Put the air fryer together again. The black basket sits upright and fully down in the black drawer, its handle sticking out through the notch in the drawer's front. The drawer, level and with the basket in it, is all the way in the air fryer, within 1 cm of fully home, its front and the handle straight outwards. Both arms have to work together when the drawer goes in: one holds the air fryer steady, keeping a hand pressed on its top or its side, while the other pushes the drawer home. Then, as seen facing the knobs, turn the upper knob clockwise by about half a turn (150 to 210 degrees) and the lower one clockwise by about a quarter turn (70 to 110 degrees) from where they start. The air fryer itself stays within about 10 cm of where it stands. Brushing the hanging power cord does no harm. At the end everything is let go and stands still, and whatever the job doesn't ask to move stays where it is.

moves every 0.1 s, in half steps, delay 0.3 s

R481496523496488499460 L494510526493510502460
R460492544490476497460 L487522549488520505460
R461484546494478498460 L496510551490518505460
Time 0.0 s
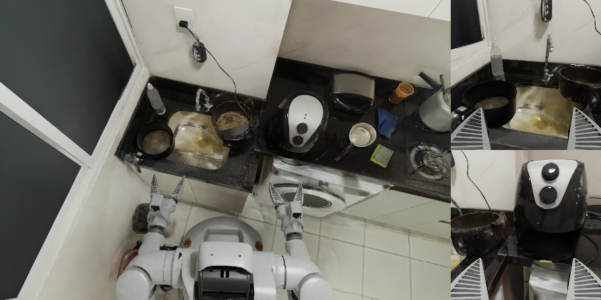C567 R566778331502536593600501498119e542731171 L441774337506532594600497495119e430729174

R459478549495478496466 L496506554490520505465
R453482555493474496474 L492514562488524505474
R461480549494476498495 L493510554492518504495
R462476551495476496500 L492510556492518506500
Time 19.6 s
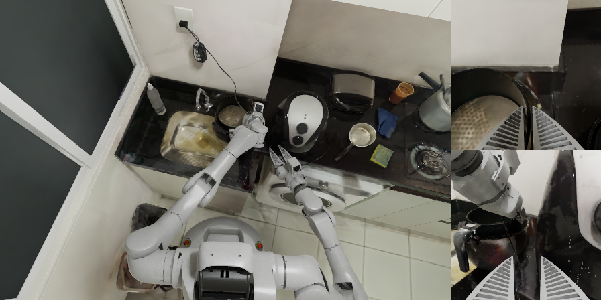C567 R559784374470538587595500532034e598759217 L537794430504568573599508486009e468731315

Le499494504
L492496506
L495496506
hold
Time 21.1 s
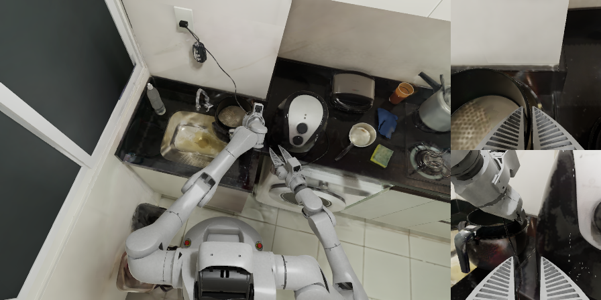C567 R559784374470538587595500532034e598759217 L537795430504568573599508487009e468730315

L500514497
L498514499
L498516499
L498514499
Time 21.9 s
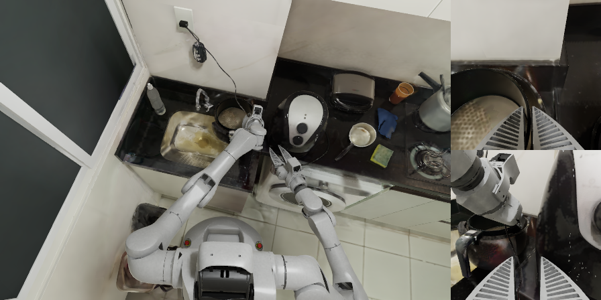C567 R559784374470538587595500532034e598759217 L536799430504568573599508487009e468731315

L494514500
L493516499
L497518497
L500500500500500500492
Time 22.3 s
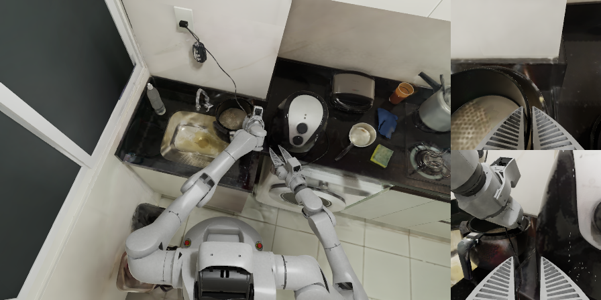C567 R559784374470538587595500532034e598759217 L537800430505568573599508487009e467730316

L500500500
L500506497
L501504498
L503504497
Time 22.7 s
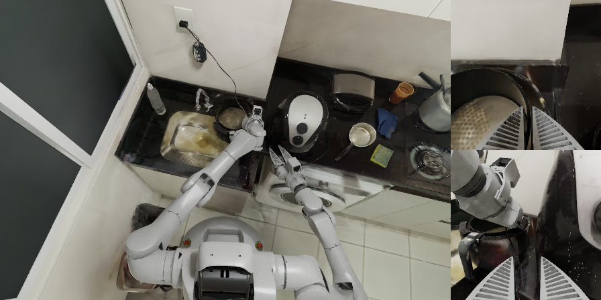C567 R559784374470538587595500532034e598759217 L537800431504567574599508487009e467730316

L503504497500500500514
L503504497500500500514
L503504497500500500512
L501506496
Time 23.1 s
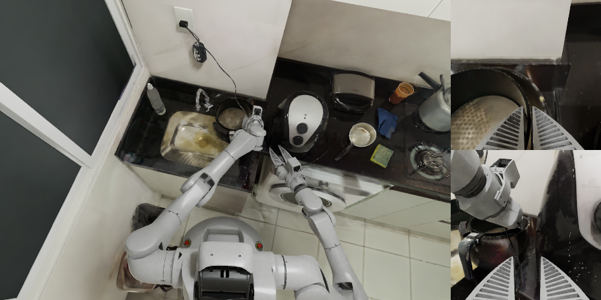C567 R559784374470538587595500532034e598759217 L537800431504567574599508487009e468730316

L501506496
L501506496
L500506497
L501478493
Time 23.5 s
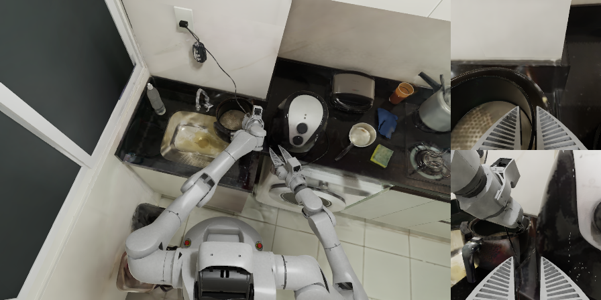C567 R559784374470538587595500532034e598759217 L537800431504567574599508488020e468730316

L501450490
L495436490
L492436491
L472444490503508497500
L455448491505516494500
L438462492505516497500
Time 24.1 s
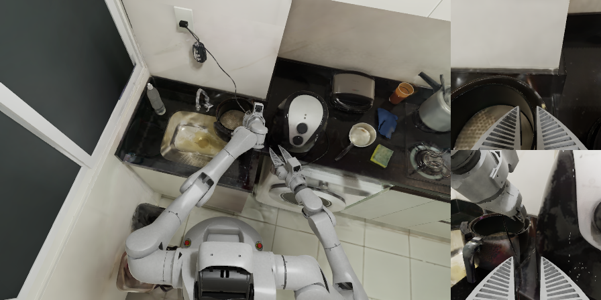C567 R559784374470538587595500532034e598759217 L536790429504567574599508488020e465732316

R483502523497506500522 L437466494507518495500
R467502545493512499522 L437464494507518495500
R455492556493514499512 L431466494507516495500e422530484
R460482563494516498500 L436464493507518495500e419520484
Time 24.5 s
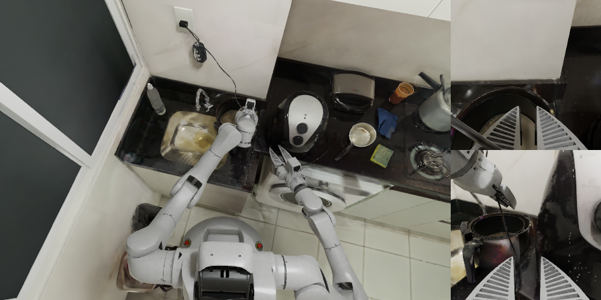C567 R559785375471539588595500531039e597760219 L529779428514564575597504478020e453739314

R458484564494516498500 L434464491507518495500
R458482564496516499500 L433464493507516495500
R464488567494514500500 L431462494507516495500
R465492570493514502500 L431462494507518495500e384462488
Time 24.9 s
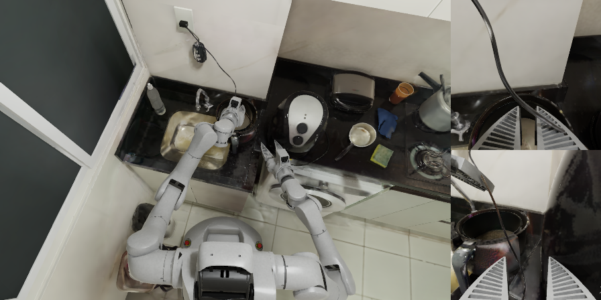C567 R552787384482546587598500520055e590768234 L518771426528559576594501465020e437744312

R467494569494514500500 L431462494507516498500e382448484
R467498569494510500500 L445470506507506501500
R476502574494508500500 L475484508
R483502570496508502500 L500496500
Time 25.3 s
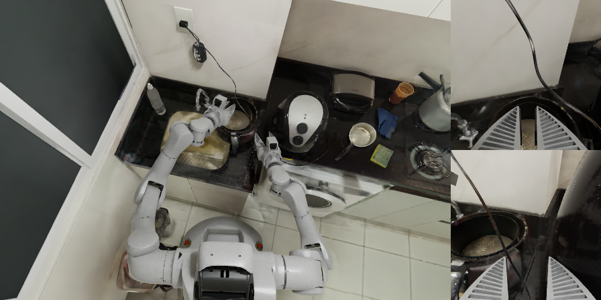C567 R546788397492551586600500509055e576773253 L507764423540555573588498453020e419741309

R483502570496508502500 L503494500e479476503
R486506569496508499500 L503494500e476470503
R487502565497508500500 L487488510
R491496542
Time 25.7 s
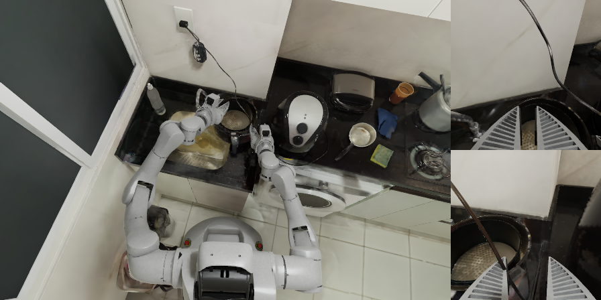C567 R542790410497555584600501503055e566772268 L503762424542554573587499451020e411737308

R490496536500504500500 L503504497
R492502535498504499500 L503504497e482476503
R490500533 Le480472504
R492496528499502502500 L489490509
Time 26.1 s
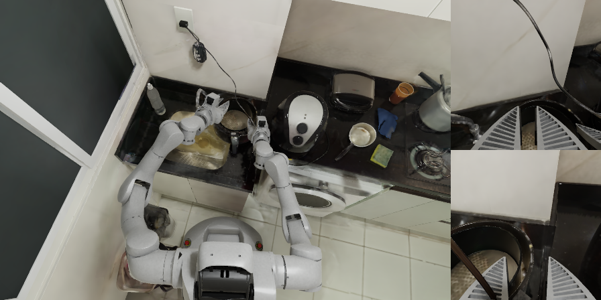C567 R541792420501557582600501498055e560769277 L502760424541553574588500452020e408734309

R492496525
R493496520500502500500 L501504498
R494496516e478492513 L501504498
R491496513e480492512 Le487482502
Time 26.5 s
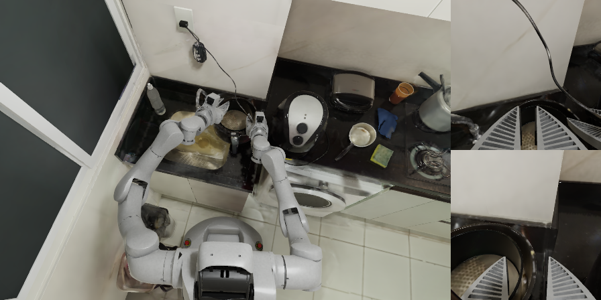C567 R540794425503558581600501496055e557767282 L502760424541553574588500452020e407732309

R491498511499500502500 Le487482502
R495498512 L493494505
R497498513
R498496509 L503504497
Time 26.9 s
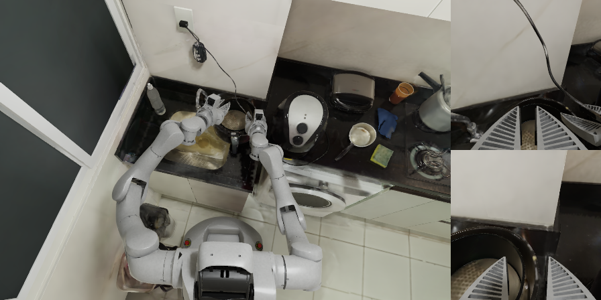C567 R539794428504558581600501495055e555766284 L503761424542553574587499451020e406730309

R496494505 L503502497
R495494503
R495494503
R495494503
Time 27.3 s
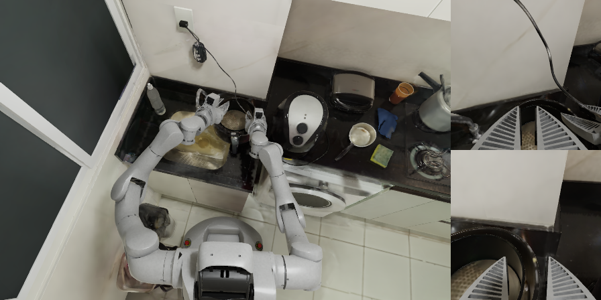C567 R540794429504559581600501494055e554765286 L502761424541553574588499452020e405729309

R496496502
hold
hold
hold
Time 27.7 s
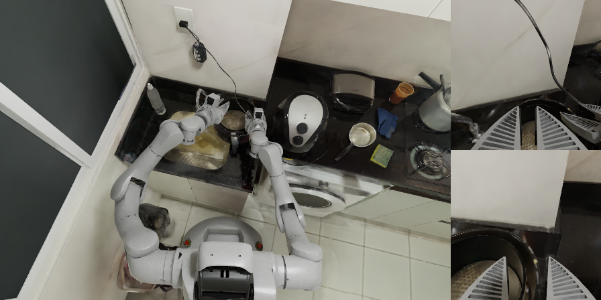C567 R539794430504559581600501494055e554765286 L502761424541553574588499452020e405729309

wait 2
R500520506498506499500
R504540511498508499500
R502532507497506500500
R505528507497506500500
R505528510
R504528508500504500500
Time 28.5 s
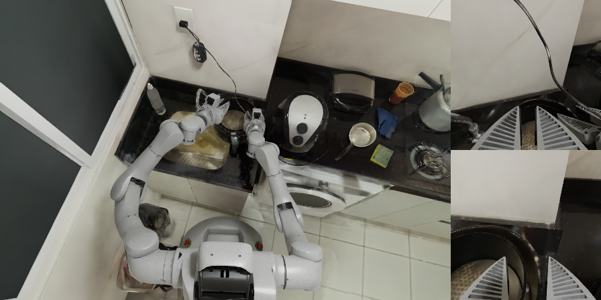C567 R539798431507559580600500491055e552765286 L502761424541553574588499452020e405729309

R505522507e486500498
R502520504e488500498
R502524501
R503518500
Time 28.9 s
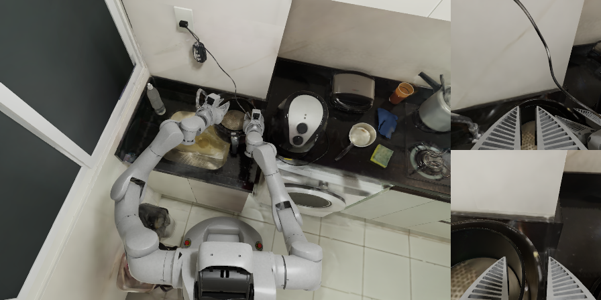C567 R540803433509559580599500489055e551764286 L502761424541553574588499452020e405729309

R503514500
R503512500
R503514500
R504514501
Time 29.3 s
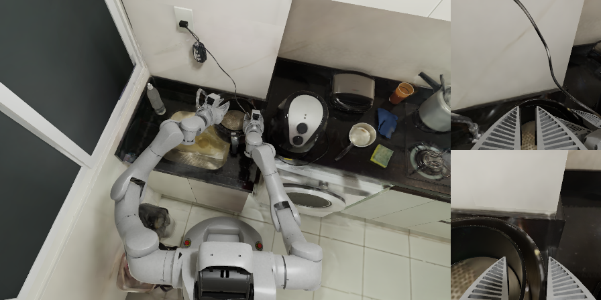C567 R540806434509559580599501488055e549764286 L502761424541553574588499452020e405729309

R504514501
R504510501
R504506501500500500460
R504502501500500500460
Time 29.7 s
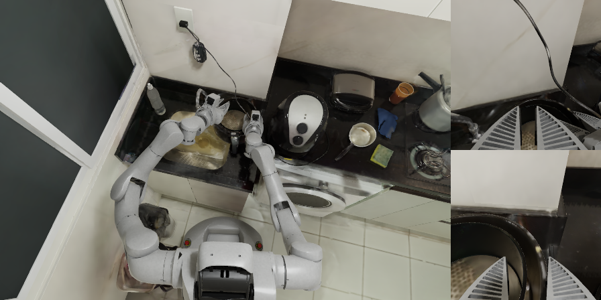C567 R540808434509559580599501488055e549764286 L502761424541553574588499452020e405729309

R501502498498500499464
R501504498498500499477
R503504497498500499477
R503504497498500499477
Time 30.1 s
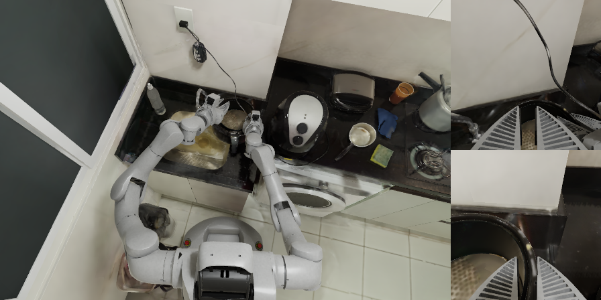C567 R540809434509559580599501489024e549764286 L502761424541553574588499452020e405729309

R503504497
R503504497
R503504497
R501504498
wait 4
R495500493494502513490
R489496488489504525490
R483490486490504531490
R478486486490504531480
R478480489492502528482
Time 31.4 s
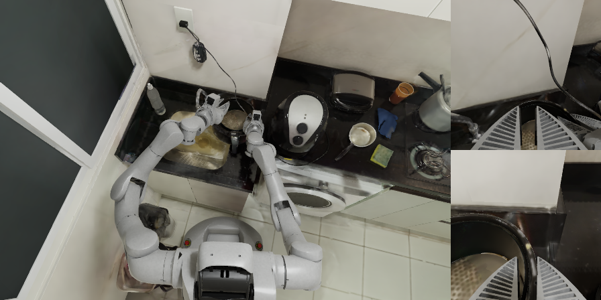C567 R540809434507562578599506487022e549764287 L502761424541553574588499452020e405729309

R475466495495502525482
R477450499500502516482
R477438502502500507490
R475434502503498505490
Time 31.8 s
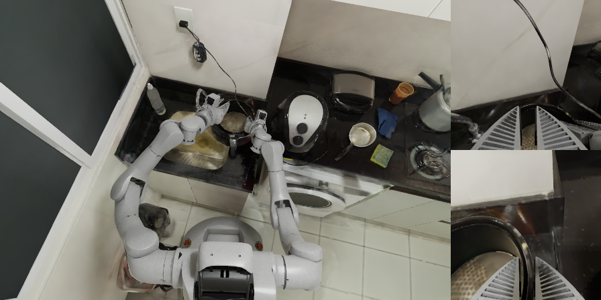C567 R538809430497569572596522483019e547762289 L502761424541553574588499452020e405729309

R479434503505500504490
R483452504505500504490
R486472507505500504490
R494482508
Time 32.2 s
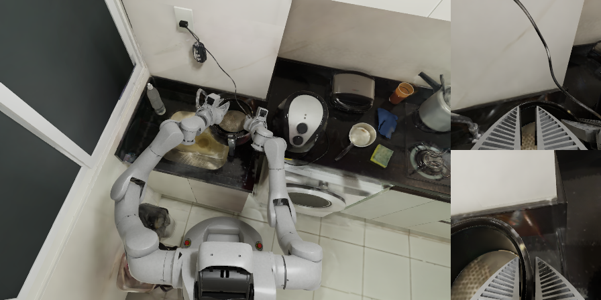C567 R535801428495570571595525482019e544760291 L502761424541553574588499452020e405729309

R495484509
R495484509
R495484509
R496486507
R498490506
R497494503
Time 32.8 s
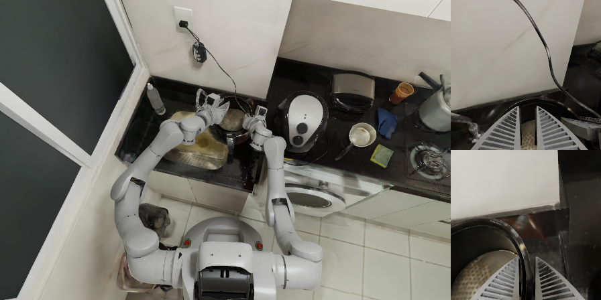C567 R534798428495570572595525483019e543759291 L502761424541553574588499452020e405729309

R499496502
hold
hold
hold
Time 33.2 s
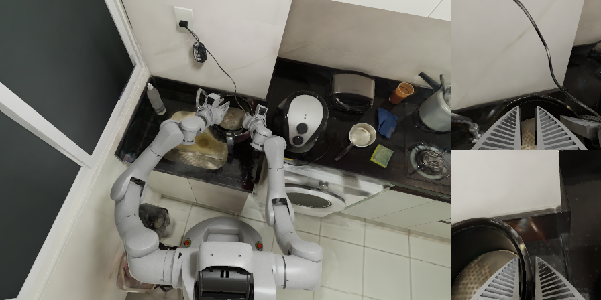C567 R534796428494569573595526483019e543759291 L502761424541553574588499452020e405729309

hold
R503498471499494502490
R508498441497488503490
R513510432496488502490
R515516429496488499490
R512512424496486499490
R513514432496488499490
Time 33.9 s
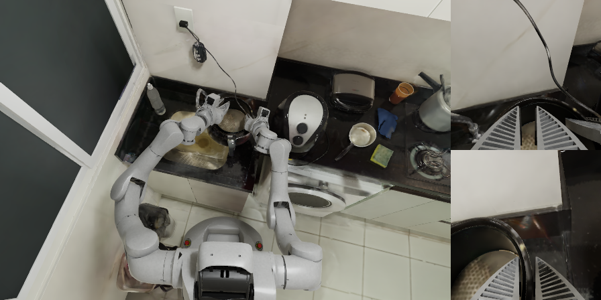C567 R534794423489568572595529488019e544761289 L502761424541553574588499452020e405729309

R513514429496488502490 Le493490502
R513512422496486502490 Le492488501
R524516431495488496490 L496496505
R530518434495490496490
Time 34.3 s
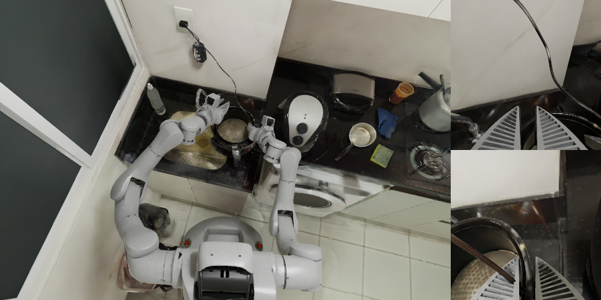C567 R535793410481568570595531496019e548766283 L503761424541553574587499451020e405729309

R522512427496488499490
R521514432496490499490e574512456
R526516435496490499490e576506457 L522482495501504498479
R529516435496488499490 L545462491503506497479
